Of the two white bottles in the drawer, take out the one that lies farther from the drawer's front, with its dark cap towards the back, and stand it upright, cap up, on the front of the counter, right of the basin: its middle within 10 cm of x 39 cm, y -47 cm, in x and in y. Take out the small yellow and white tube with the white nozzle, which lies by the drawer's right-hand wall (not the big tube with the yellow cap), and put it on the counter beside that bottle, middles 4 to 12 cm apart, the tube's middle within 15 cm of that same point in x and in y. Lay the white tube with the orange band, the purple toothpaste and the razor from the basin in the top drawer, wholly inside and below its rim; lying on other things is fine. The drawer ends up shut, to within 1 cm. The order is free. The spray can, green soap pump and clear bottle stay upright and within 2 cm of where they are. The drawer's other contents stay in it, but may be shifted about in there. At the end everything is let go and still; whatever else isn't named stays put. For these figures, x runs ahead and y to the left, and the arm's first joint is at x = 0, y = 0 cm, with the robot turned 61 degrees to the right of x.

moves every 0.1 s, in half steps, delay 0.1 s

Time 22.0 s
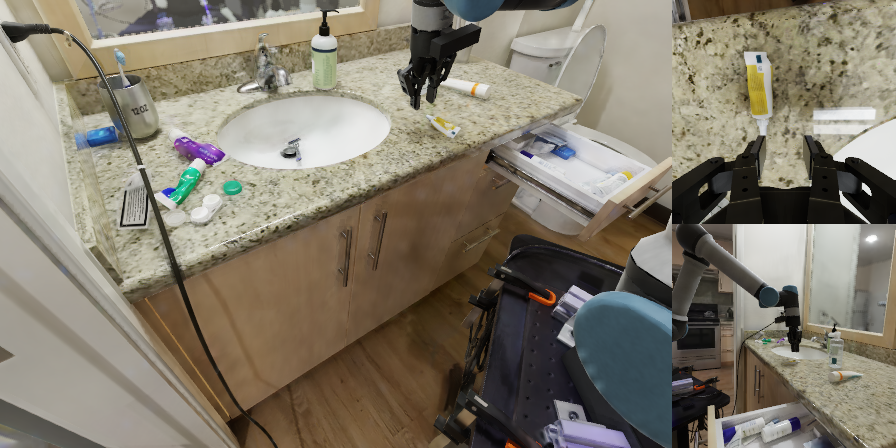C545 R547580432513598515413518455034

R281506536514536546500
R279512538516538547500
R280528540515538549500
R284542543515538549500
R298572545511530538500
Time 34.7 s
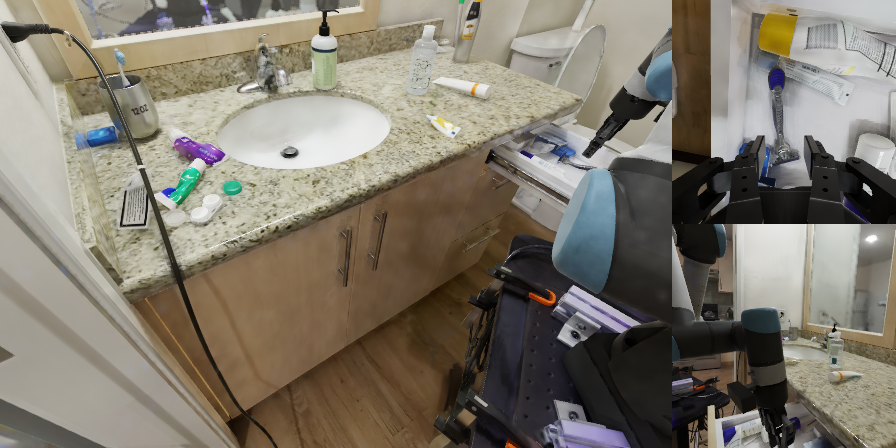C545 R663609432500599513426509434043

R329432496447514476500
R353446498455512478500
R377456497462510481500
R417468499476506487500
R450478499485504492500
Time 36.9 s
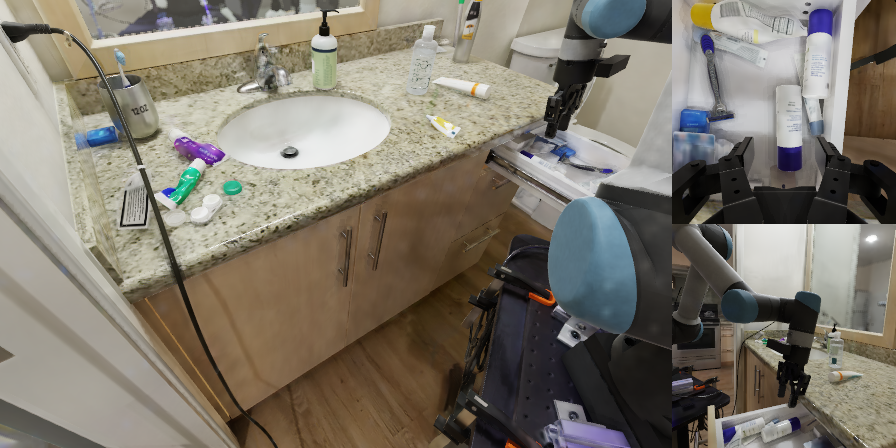C545 R635599432512598484421500439054

R507600495491498521500
R505604491494500515500
R506604489494500511500
R513590494497500506500
R518576499
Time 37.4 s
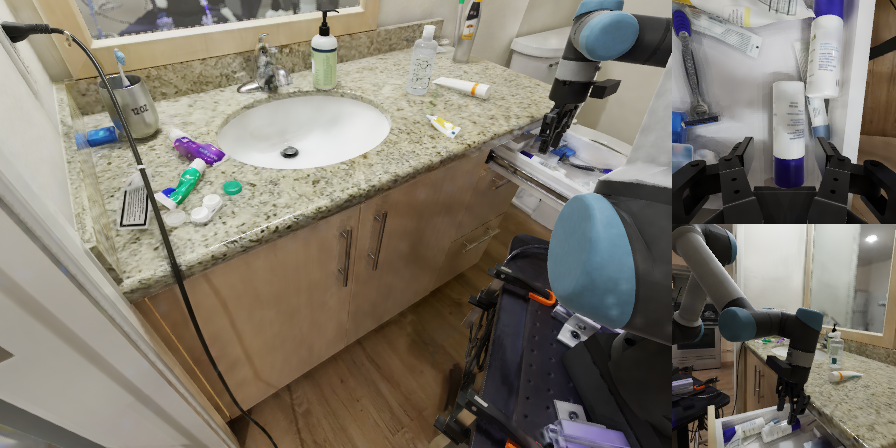C545 R636610432505598481422492438054

R516564498
R515556496
R509542495
R505530497
R503522496498500502460
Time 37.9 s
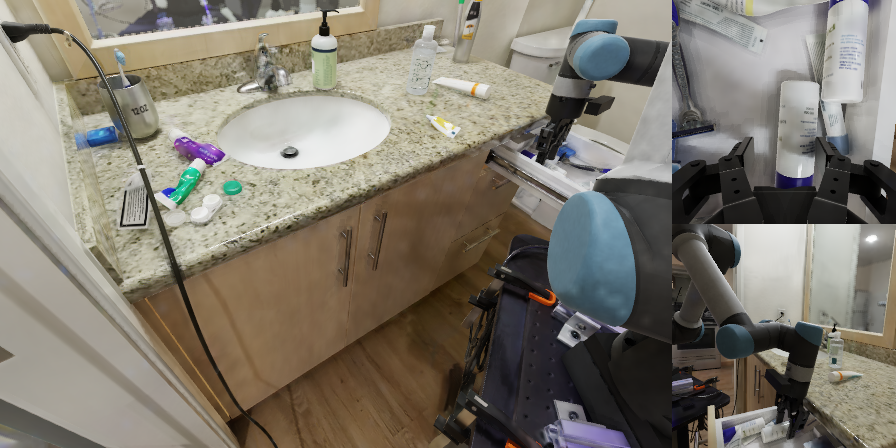C545 R638619432504598481422491438054

R501516496498500502460
R501514496498500502460
R501512496
R501510496498500502460
R501508496498500500465
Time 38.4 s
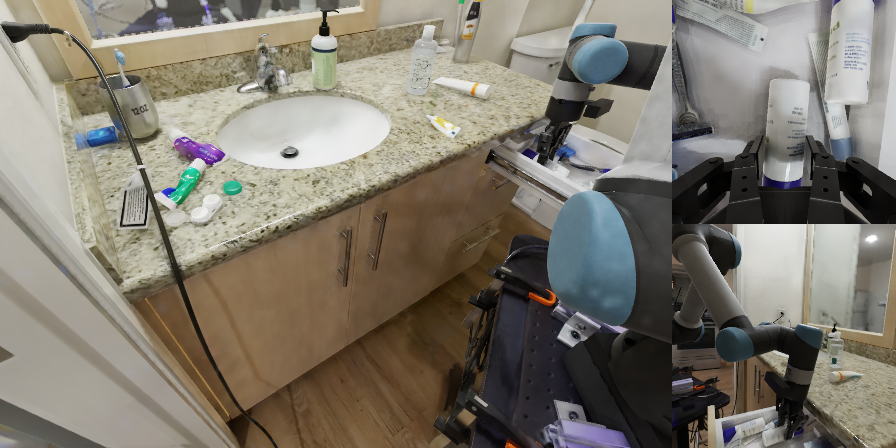C545 R639620432503598481422490438035

R501504494498502500465
R501498492498502500466
R504478486
R509460481
R511416475
R514376474
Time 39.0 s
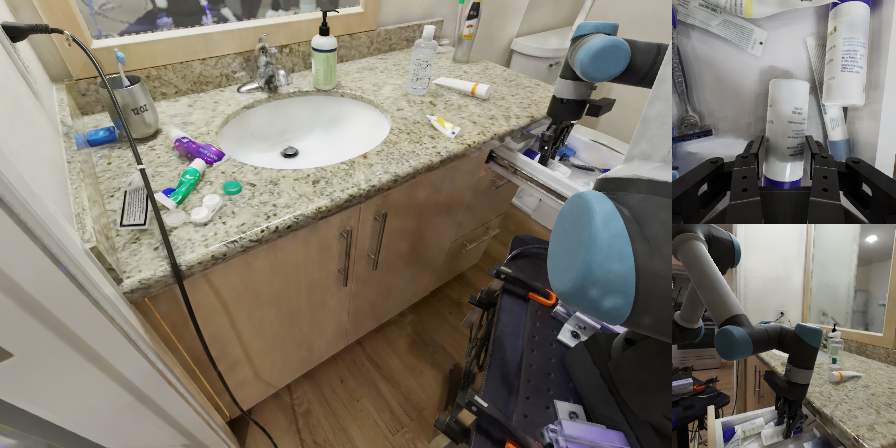C545 R639619431503598480422490439034

R510342475
R505320477
R501338480
R500358486
R499400490
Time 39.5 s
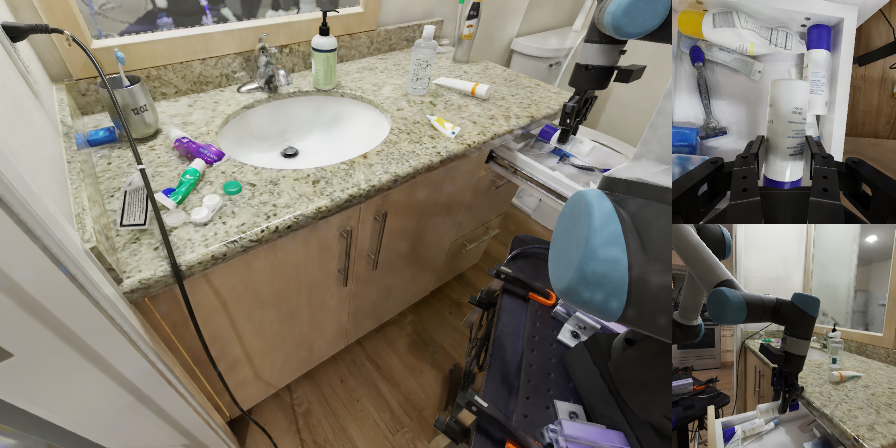C545 R640598427503598479422489439034

R499434494
R500460498
R500476500
R502484500
R502490500
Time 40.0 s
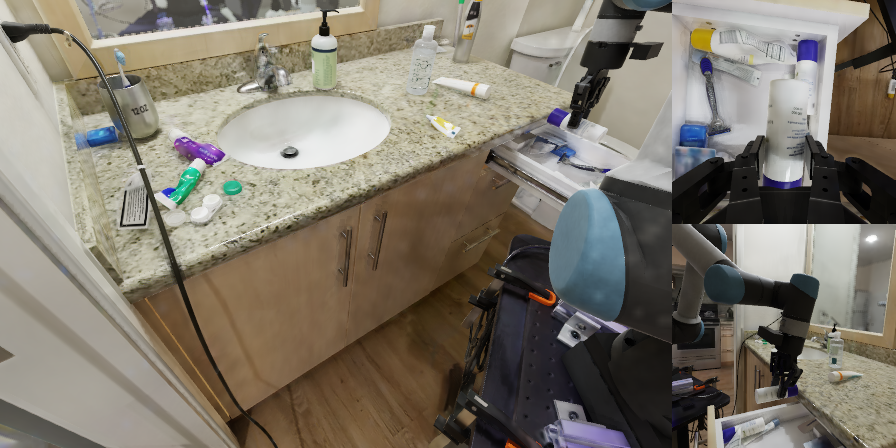C545 R640589426503598479422489439034

R502494500
hold
hold
hold
hold
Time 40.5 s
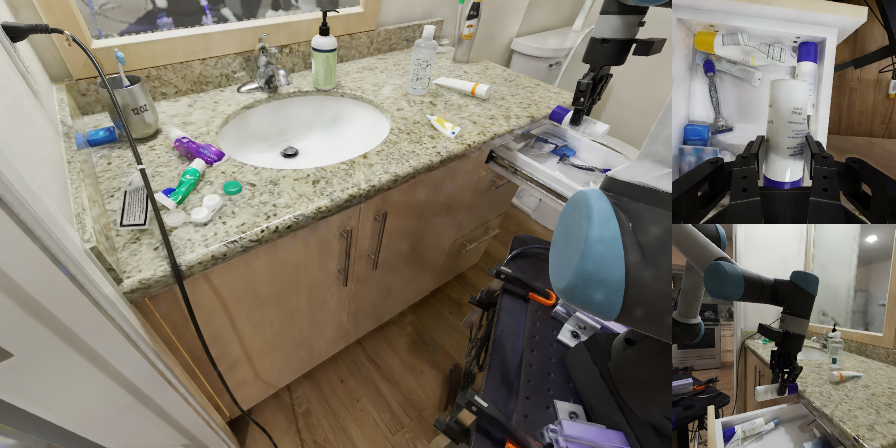C545 R640587426503598480422490439034

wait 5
R486480496512504504490
R473456492523508507490
R437414489548516515490
R407378487570524520490
R380380493587530524490
R361392501599534526490
R347418509605536529490
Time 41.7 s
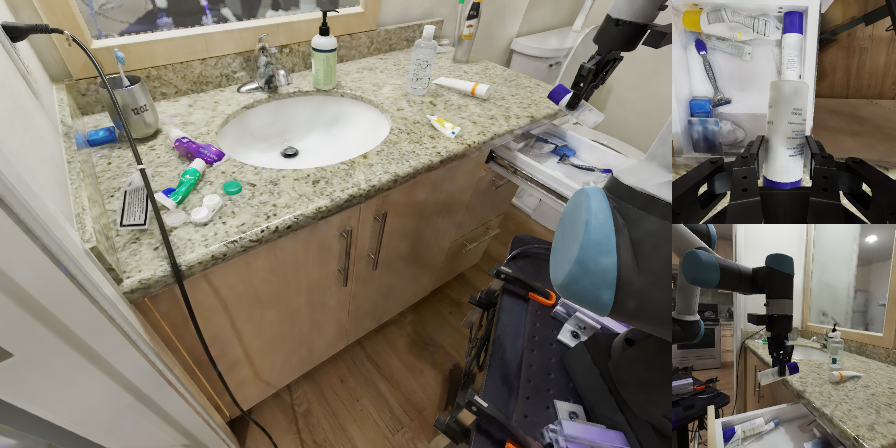C545 R631576426495600506417500445034

R336440516609538529490
R336456518607536529490
R336464518603534528490
R347474513595532527490
R355482512591530525490
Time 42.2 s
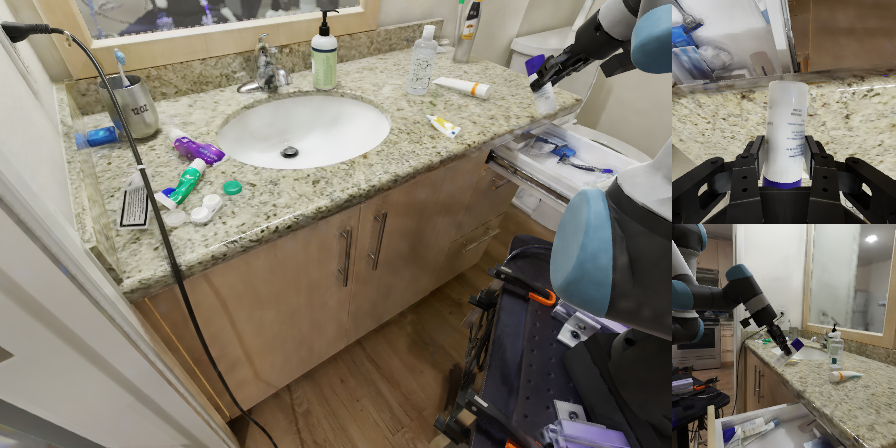C545 R609568429489581558407512466034

R368496508582526523490
R380506508576524523490
R388520505570522522490
R396530504568522522490
R400542504566522519490
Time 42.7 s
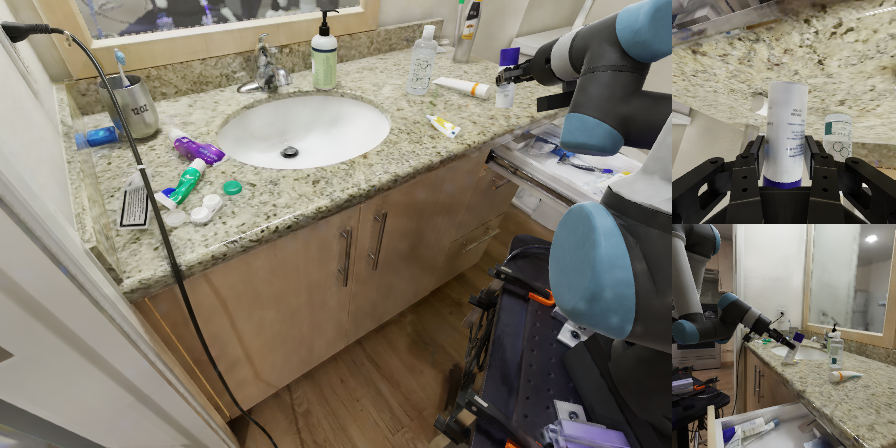C545 R593567432492554584403513482034

R404552505566522519490
R423558503552518515490
R441562500541512514490
R462556497525508510490
R478550497513504506490
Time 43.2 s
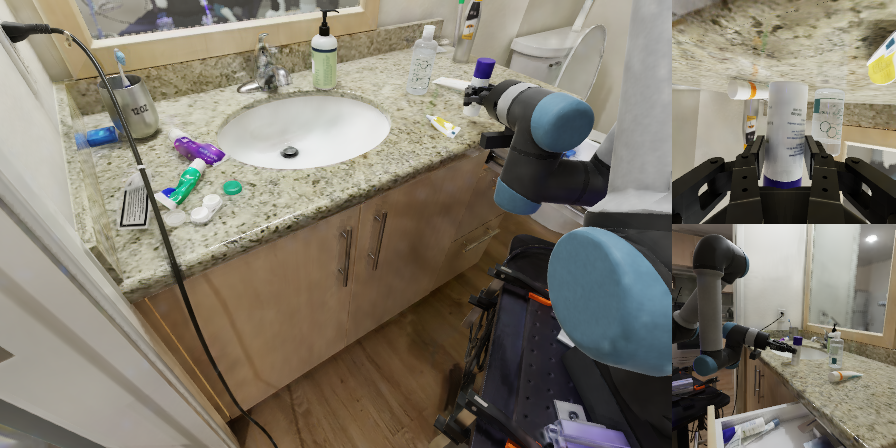C545 R579574433499522597400508497034

R488534498508502503490
R492522499
R496514499502500500530
R496508499500500500530
R496506499500500500530
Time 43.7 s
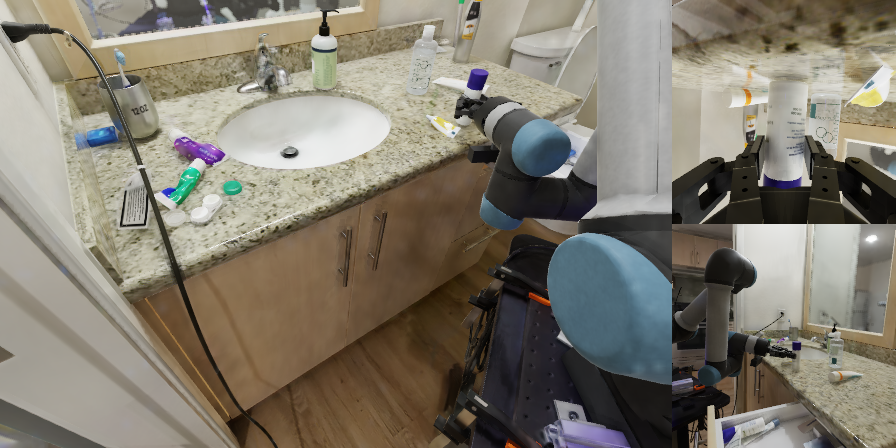C545 R577579433500518598400506499034

R496504499500500500530
R498504500500500500524
R498502500500500502509
hold
hold
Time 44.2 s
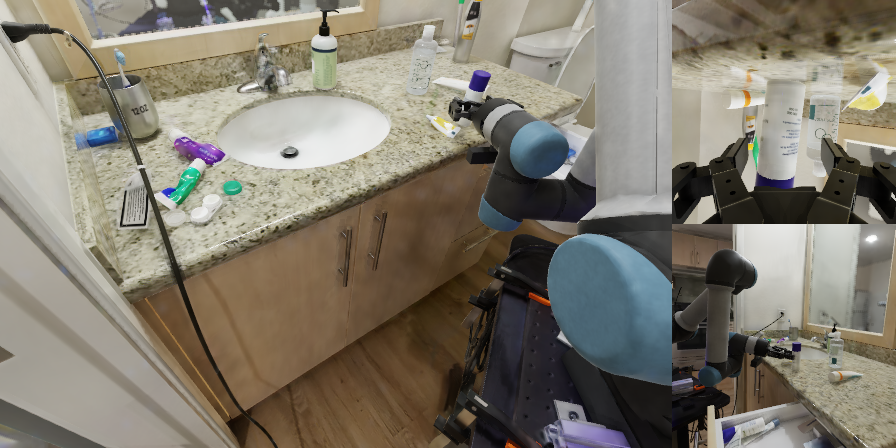C545 R577580433500518598400506499064

hold
hold
R501486480
R502470460
R495452435498498498500
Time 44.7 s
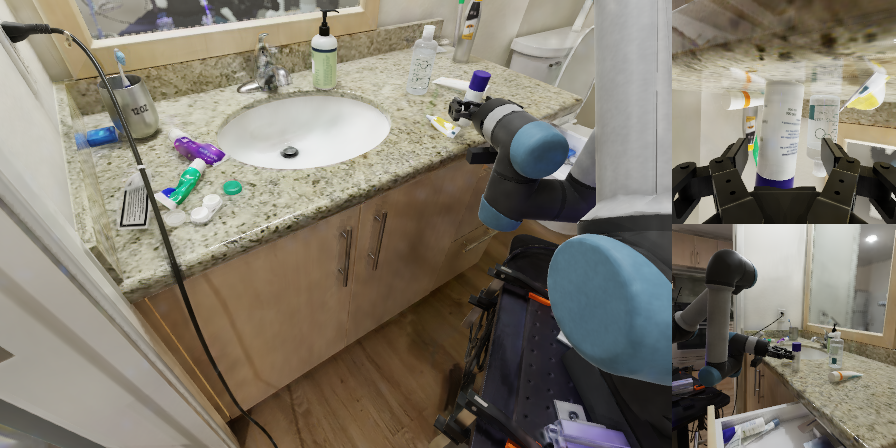C545 R577580432500518598400505499064

R489434416
R447428402480486487500
R406424394459474476500
R369430395442462468500
R345438396433456462500
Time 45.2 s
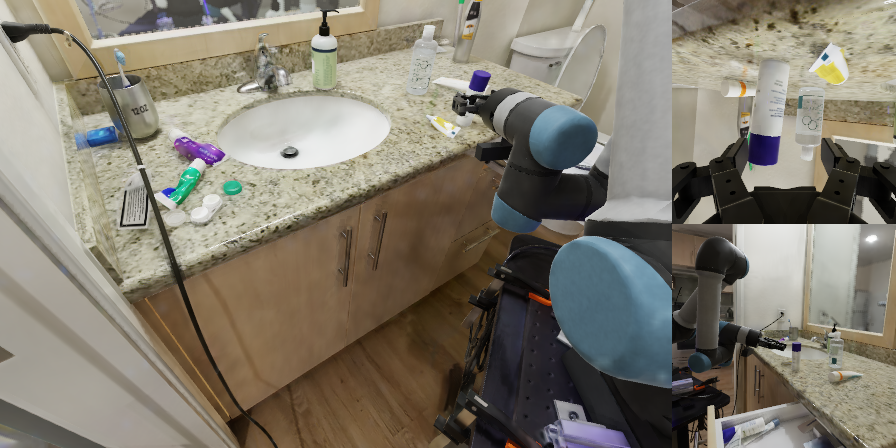C545 R572571421496526597401509494064

R334448400429454460500
R327454405427452460500
R314458414431454462500
R299460420431454462500
R279462431436458465500
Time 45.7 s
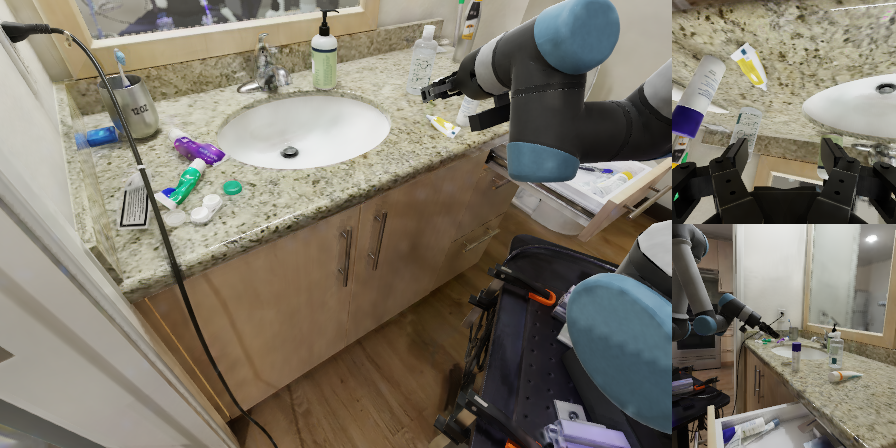C545 R548565409484559579408519467064

R266466439442460466500
R256472452448464469500
R257478464452468471500
R259486477455470474500
R260492485457472476500
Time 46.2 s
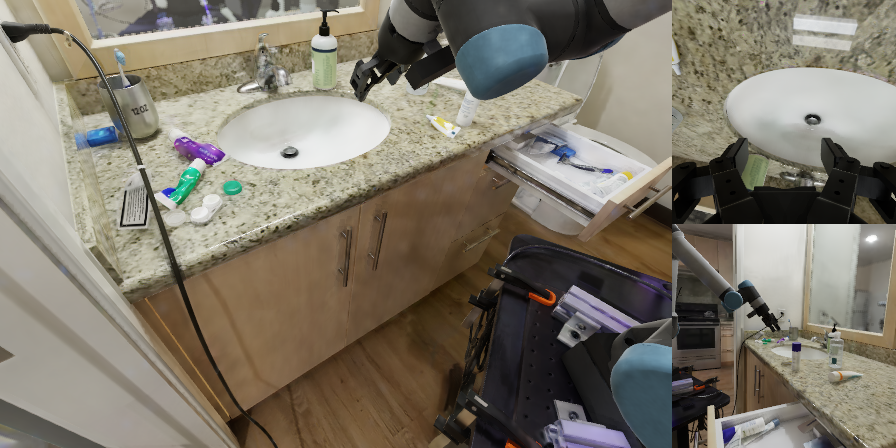C545 R514561401482582554420520444064

R259498489457472476500
R261500493457472476500
R261502493457472476500
R261504493457472476500
R263508493457472476500
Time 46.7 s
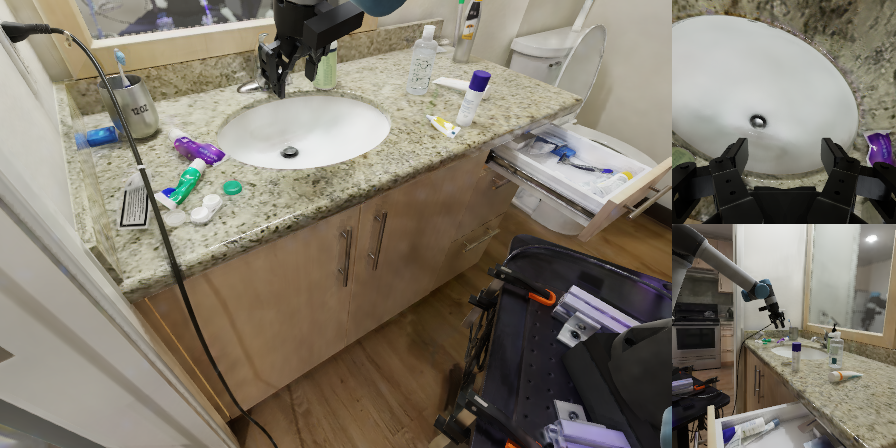C545 R478561400487594532432515429064

R263514493457472476500
R270534496459474478500
R278554498461474478500
R318564499468480483500
R355568498476484487500
